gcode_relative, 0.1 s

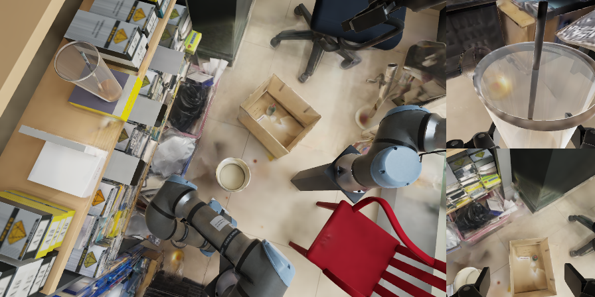R 370 -366 1008, 48 -1 -88, -1 -100 0, 87. L 256 434 121, 0 77 -63, 100 2 2, 76. Camera 280 116 1410, 15 -14 -98, -67 -74 0

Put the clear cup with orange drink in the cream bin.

T2 G91 G1 X-0.3 Y0.1 Z-0.4
